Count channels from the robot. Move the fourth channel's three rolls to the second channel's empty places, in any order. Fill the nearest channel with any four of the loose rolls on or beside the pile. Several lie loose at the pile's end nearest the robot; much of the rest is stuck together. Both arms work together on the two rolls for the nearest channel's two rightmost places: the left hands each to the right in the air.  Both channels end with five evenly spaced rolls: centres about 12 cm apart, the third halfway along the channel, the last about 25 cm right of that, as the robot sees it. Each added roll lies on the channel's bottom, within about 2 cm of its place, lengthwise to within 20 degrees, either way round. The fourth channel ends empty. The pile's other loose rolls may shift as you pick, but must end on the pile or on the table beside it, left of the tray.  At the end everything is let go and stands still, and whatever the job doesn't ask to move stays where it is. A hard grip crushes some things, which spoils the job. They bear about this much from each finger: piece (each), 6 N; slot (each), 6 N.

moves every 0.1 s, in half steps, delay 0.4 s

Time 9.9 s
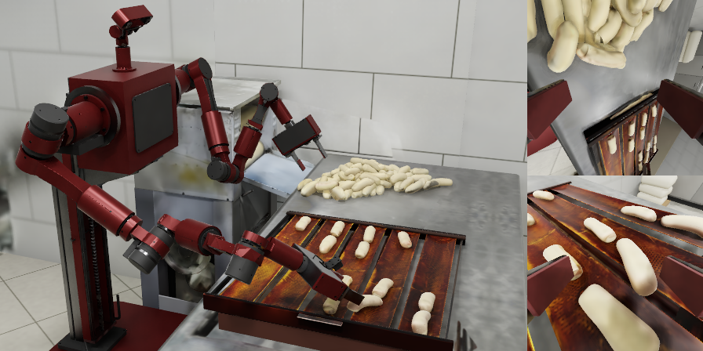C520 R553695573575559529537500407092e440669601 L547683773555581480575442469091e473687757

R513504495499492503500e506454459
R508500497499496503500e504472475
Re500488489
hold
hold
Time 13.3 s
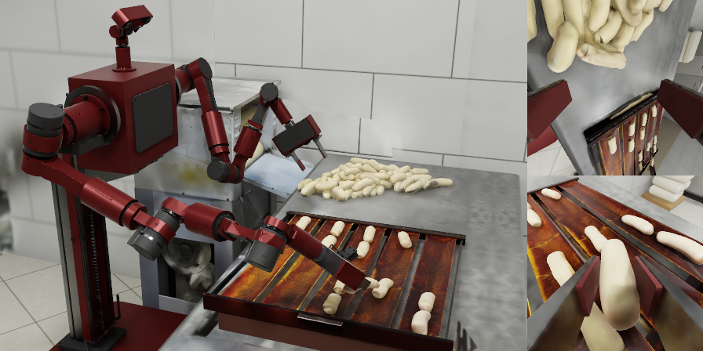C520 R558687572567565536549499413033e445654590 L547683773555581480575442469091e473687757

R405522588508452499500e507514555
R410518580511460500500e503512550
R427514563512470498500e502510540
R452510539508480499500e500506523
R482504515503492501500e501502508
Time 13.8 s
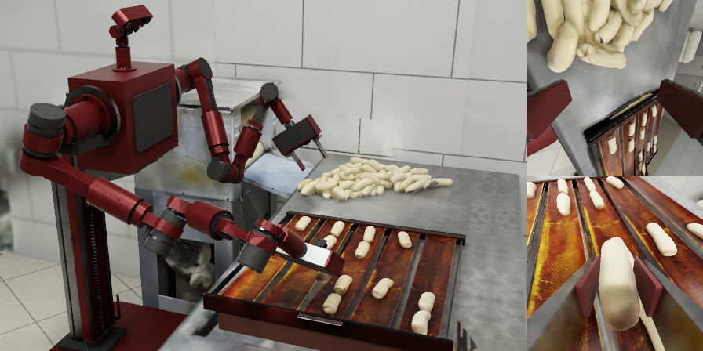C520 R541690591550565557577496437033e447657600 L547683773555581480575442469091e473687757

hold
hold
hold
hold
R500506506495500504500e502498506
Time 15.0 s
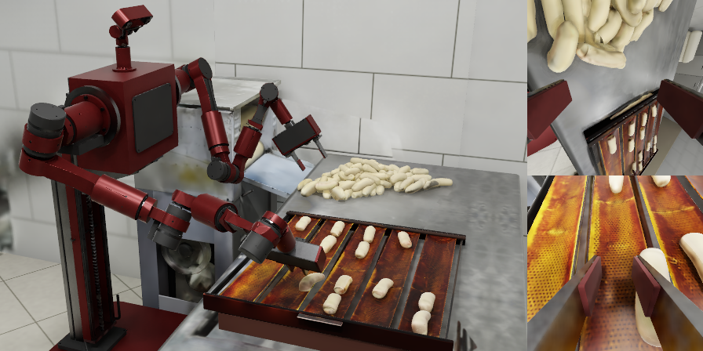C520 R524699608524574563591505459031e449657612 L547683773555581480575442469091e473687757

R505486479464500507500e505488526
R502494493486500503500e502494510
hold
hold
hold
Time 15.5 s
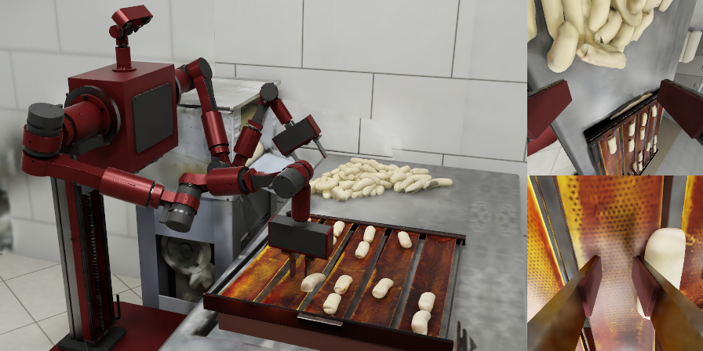C520 R524703606502600508590502456031e453651626 L547683773555581480575442469091e473687757

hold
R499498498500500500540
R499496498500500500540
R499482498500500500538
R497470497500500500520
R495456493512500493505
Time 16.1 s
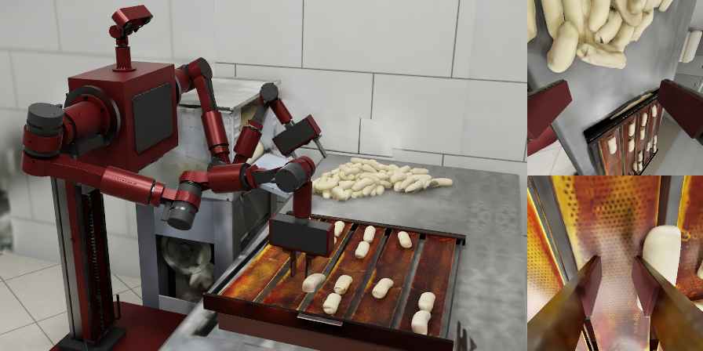C520 R524702605500600502590501456042e453650627 L547683773555581480575442469091e473687757

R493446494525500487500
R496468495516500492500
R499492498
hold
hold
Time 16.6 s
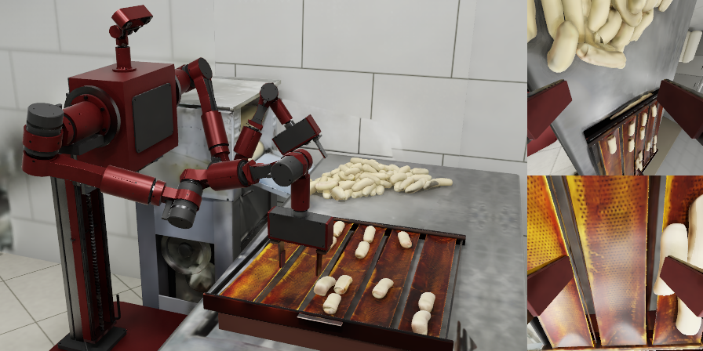C520 R524695603504600508590500456092e454649626 L547683773555581480575442469091e473687757

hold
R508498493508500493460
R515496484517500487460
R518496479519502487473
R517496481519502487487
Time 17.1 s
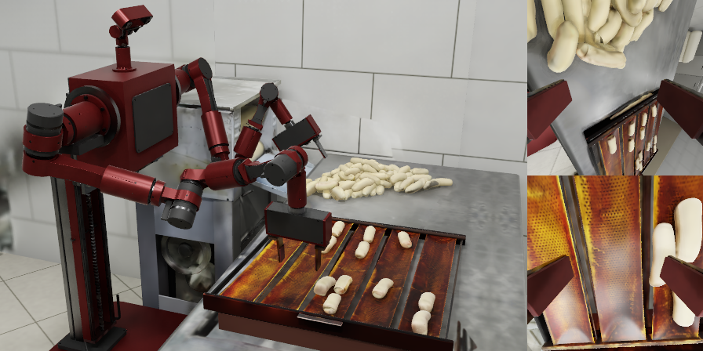C520 R524692602506599512590500456092e454648624 L547683773555581480575442469091e473687757

R515496482517500487495
R513498483516500490500
R512498485514500491500e495506463
R512496487512500491500e494508466
R510498486510500492500
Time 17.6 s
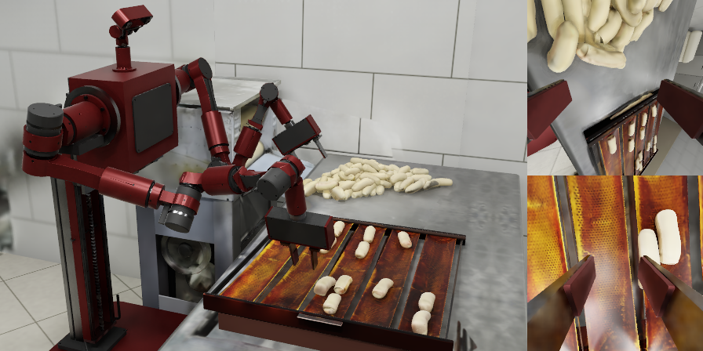C520 R527691599516595526589497455044e454648619 L547683773555581480575442469091e473687757

R509498488511502494500
R509498490511502494500
R507496491508500493500
R505498492507500495500
R506498493505500496500
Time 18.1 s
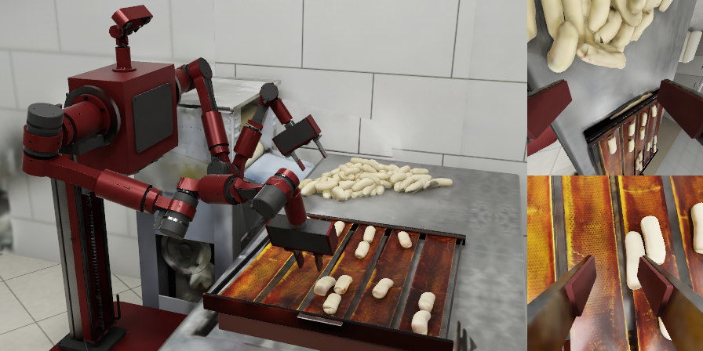C520 R530690596523590536589495455043e453649612 L547683773555581480575442469091e473687757

R506498493505500496500e494506479
R504498494505500496500e494508477
R503500490505500496500
R504500494505500496500
R505500496506500498500
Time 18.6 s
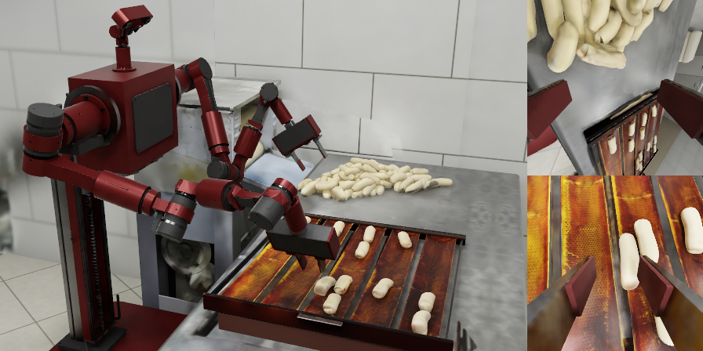C520 R532690594527586542589494454043e452649608 L547683773555581480575442469091e473687757

R503498497506500498500
R502498495
R504500494503500497500
R504498494505500496500
R504498494
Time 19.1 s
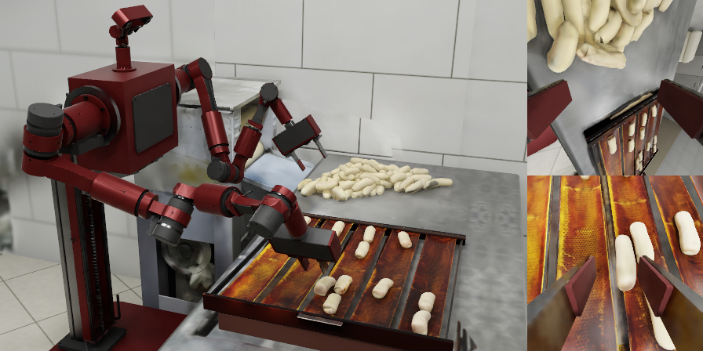C520 R533690593530583547589494454043e451650603 L547683773555581480575442469091e473687757

R502500495503500497500
R503498497505500496500e492508484
R505498496e493506481
R502500495501500497500
hold
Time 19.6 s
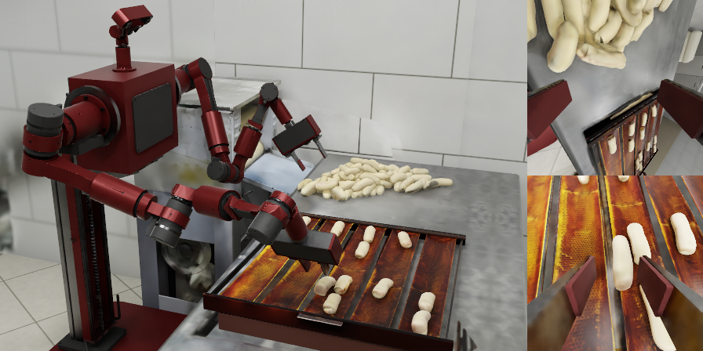C520 R534690591532581550588493454043e450649601 L547683773555581480575442469091e473687757

hold
hold
hold
R508524504502502499500e497506497
R521570511503504501500e490518497
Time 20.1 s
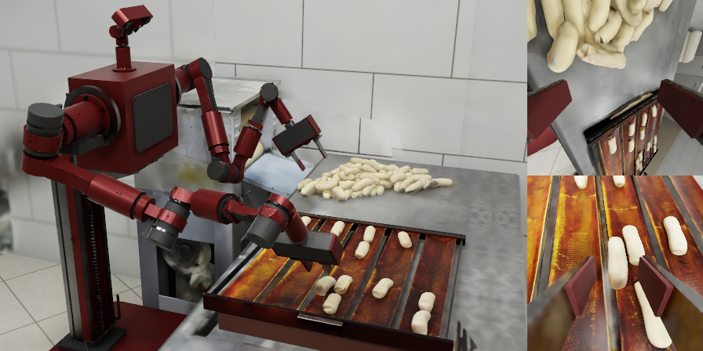C520 R535689590535579551588492453043e449650598 L547683773555581480575442469091e473687757

R521580516e490520497
R508540510e494512502
R501508502
hold
hold
hold
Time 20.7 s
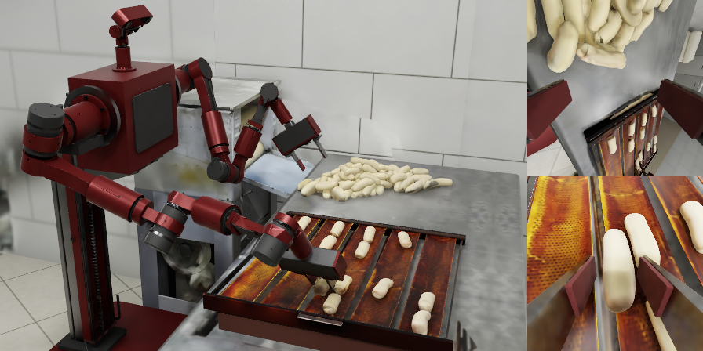C520 R538701593534578552587493452043e448653598 L547683773555581480575442469091e473687757

R500500500500502500487
R500500500500502500487
R500500500500500500495
R500500500
hold
hold
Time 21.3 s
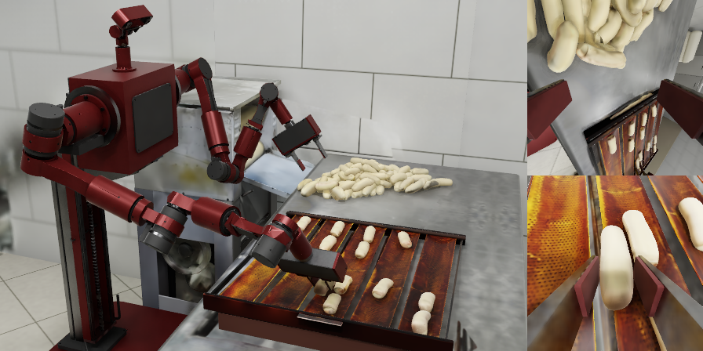C520 R539700592536578551587492451034e448653598 L547683773555581480575442469091e473687757

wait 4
R492456503
R484410504
R491436503
R498484501
hold
hold
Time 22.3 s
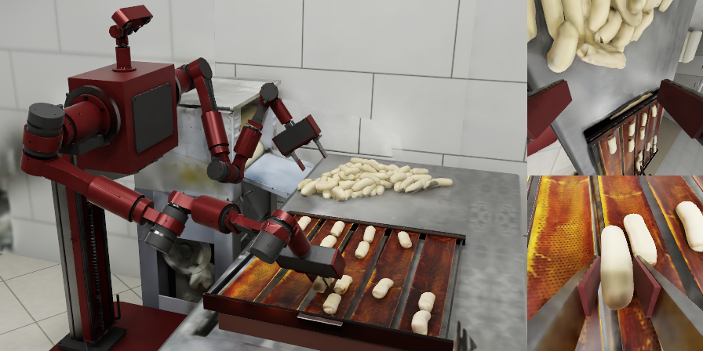C520 R537695592535578551587493451032e448653599 L547683773555581480575442469091e473687757

hold
R475510520501494504500e495520510
R430526560504482511500e482554528
R421528569505478513500e479560529
R458516537502488506500e488532515
R490506508
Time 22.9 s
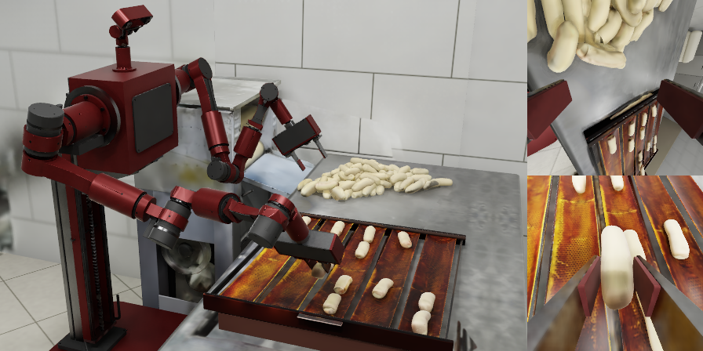C520 R536689592536578551587492451032e450651600 L547683773555581480575442469091e473687757

hold
hold
hold
R502512499e497504497
R501538497502500499500e492514495
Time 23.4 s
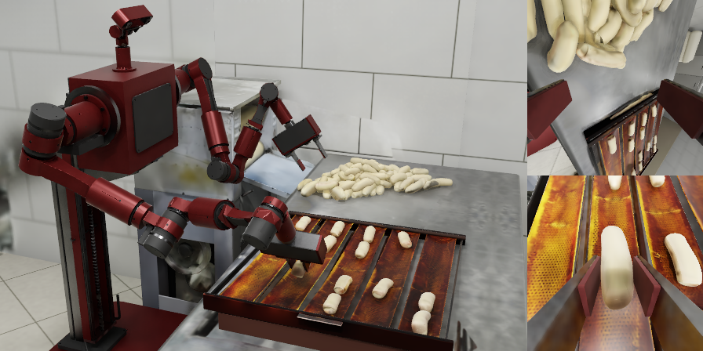C520 R524694603524579557592500461032e446660605 L547683773555581480575442469091e473687757

R501546497e490516495
R499526498e495508498
R499506498
hold
hold
hold
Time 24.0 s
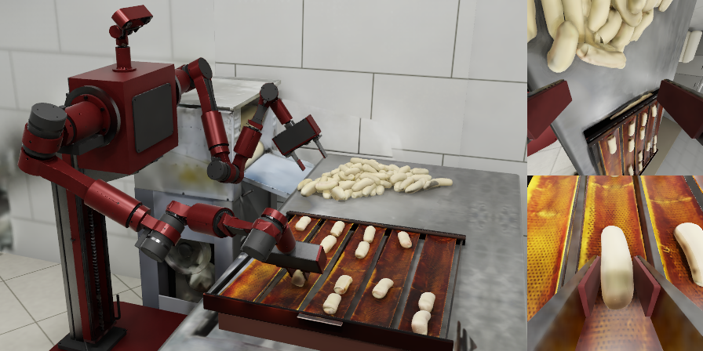C520 R524700603524578557592500462032e445662605 L547683773555581480575442469091e473687757

hold
R500498500500500500540
R500496500500500500540
R500484500500500500538
R500472500500500500520
R500456500500500500505
R500446500
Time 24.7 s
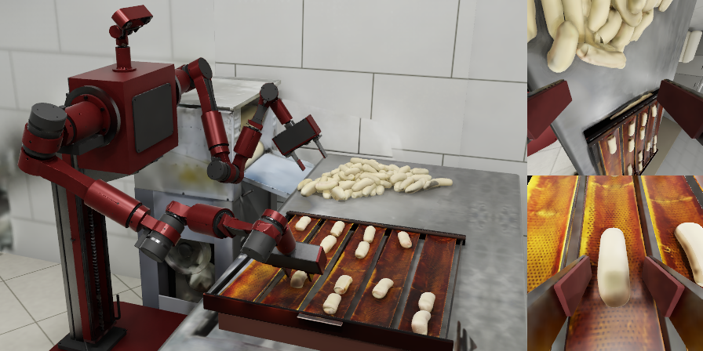C520 R525700603524578558592500462063e445662605 L547683773555581480575442469091e473687757

R500466500
R500490500
hold
hold
hold
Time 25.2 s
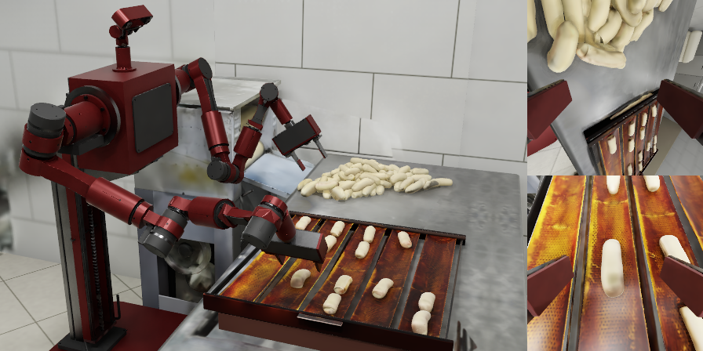C520 R525691602525578557592499461092e447659604 L547683773555581480575442469091e473687757

R506502500502504499500e500500500
R529506498501512497500e501500502
R556510495501522496500e501500502
R576512493502532493500e501500504
R592510490505540490500e500502506
R601508486509544488500e500502506
R604504481512548487500e500500506
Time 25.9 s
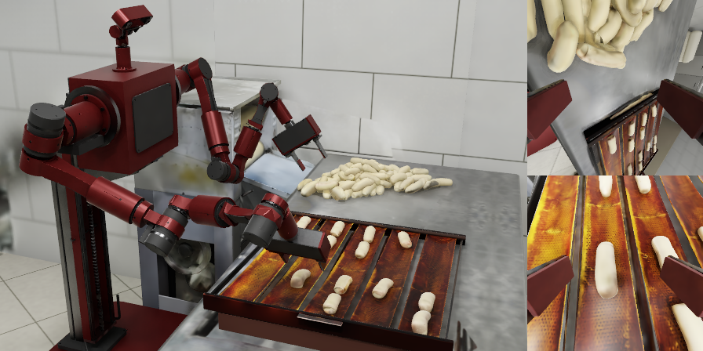C520 R529691601530578556589498455092e447658604 L547683773555581480575442469091e473687757

R601498480514548486500e501500508
R591494480515546488500e500500506
R580492479516542490500e500500506
R565492478516536490500e499500504
R545492483512528491500e499502504
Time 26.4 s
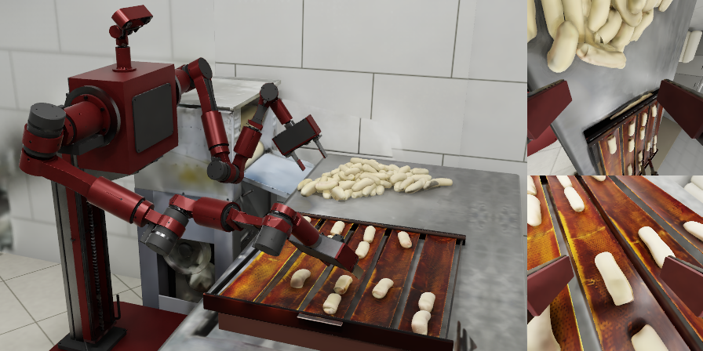C520 R555693597557570543564496423092e448659606 L547683773555581480575442469091e473687757

R526496490507516495500e499502504
R509500497e501500502
hold
hold
hold
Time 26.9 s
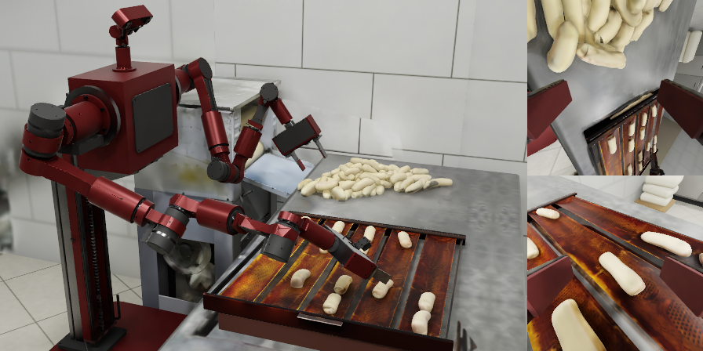C520 R572691592575559530535503407092e448659607 L547683773555581480575442469091e473687757

hold
R503518501e497506499
R503556503e491514493
R501566504e488516491
R498536501e494510496
R499506498
hold
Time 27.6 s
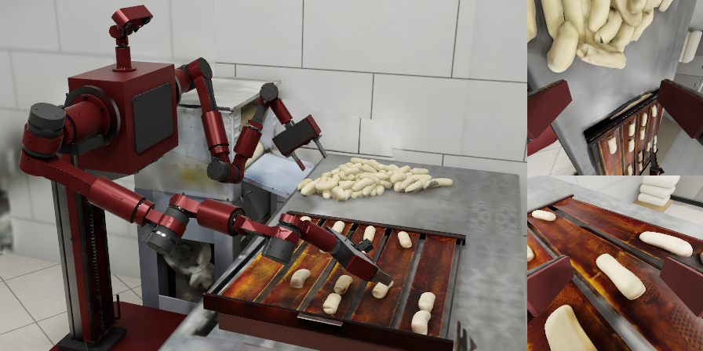C520 R573694593576558530534503406092e448659607 L547683773555581480575442469091e473687757

hold
hold
hold
R499500503
R499502503
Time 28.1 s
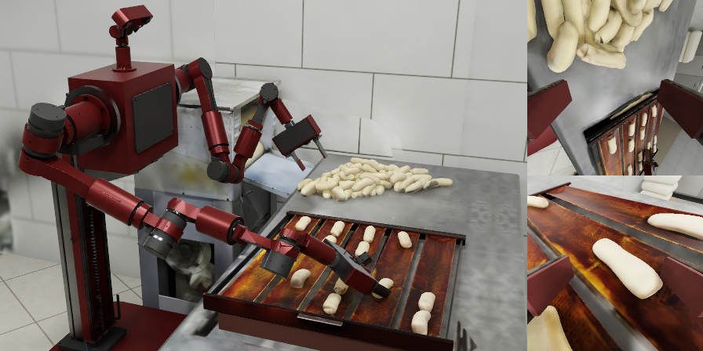C520 R573701594575559530534504406092e446661606 L547683773555581480575442469091e473687757

R494502513
R487502522
R482506528
R485506523
R485502523
R485498523
R486500524
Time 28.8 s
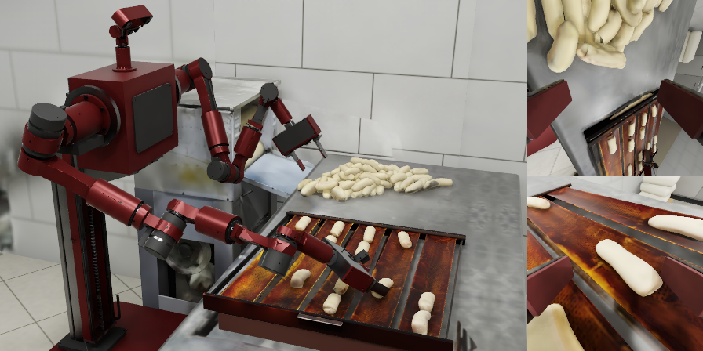C520 R571700595576558529534503406092e445663610 L547683773555581480575442469091e473687757

R487500522
R490502514
R492500514499500498500
R491500516
R491500516498498501500
